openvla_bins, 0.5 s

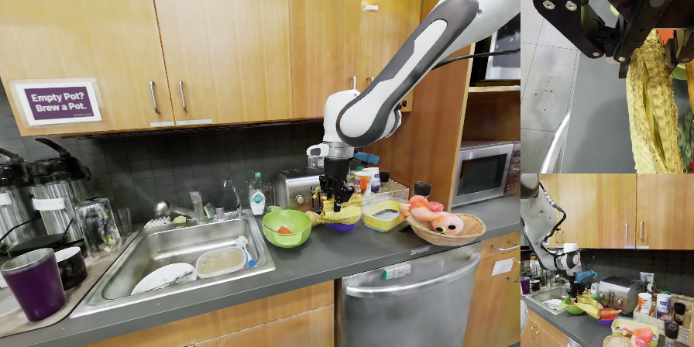R 241 108 587, 5 95 30, -29 -27 92, 34. Camera 409, -8 -98 -21

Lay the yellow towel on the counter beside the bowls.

128 128 128 128 129 128 0
